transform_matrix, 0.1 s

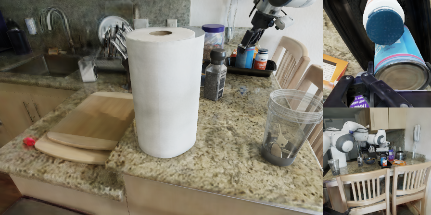R 764 -249 99, 29 6 -95, -17 99 1, 75. Camera 258 589 369, 69 -50 -53, -60 -80 -3
matrix: -0.941 -0.166 0.294 0.764 -0.155 0.986 0.061 -0.249 -0.300 0.012 -0.954 0.099; gripper: 0.075

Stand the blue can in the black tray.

matrix: -0.929 -0.164 0.333 0.773 -0.155 0.986 0.053 -0.246 -0.337 -0.003 -0.942 0.093; gripper: 0.034
